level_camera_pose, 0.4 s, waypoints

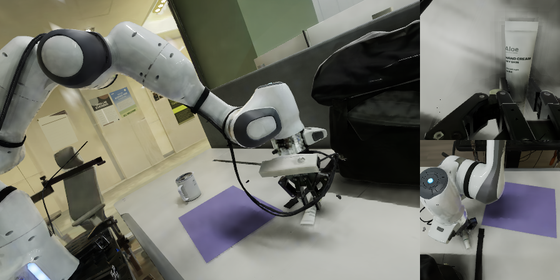R 140 389 592, 0 100 0, -82 0 58, 27. Camera 403, -8 19 98, 92 39 0
R535597398500600500418500558027

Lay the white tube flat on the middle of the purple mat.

R534593398500600501419499558000
